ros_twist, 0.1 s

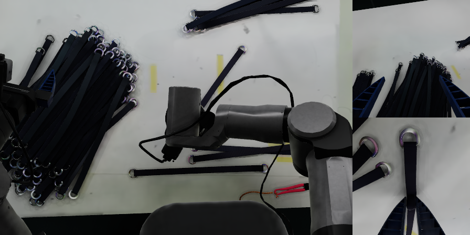R 353 -45 19, 14 -10 -99, 54 84 -1, 16. L 431 321 250, 78 -22 -59, -25 -97 2, 102. Camera 144 8 1172, 18 -1 -98, -4 -100 0

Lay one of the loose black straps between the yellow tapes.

right_twist: {linear: {x: -0.014, y: 0.103, z: -0.008}, angular: {x: -0.02, y: 0.01, z: 1.11}}
right_gripper: {position: 0.000}
left_twist: {linear: {x: 0.000, y: 0.000, z: 0.000}, angular: {x: 0.00, y: 0.00, z: 0.00}}
left_gripper: {position: 0.102}
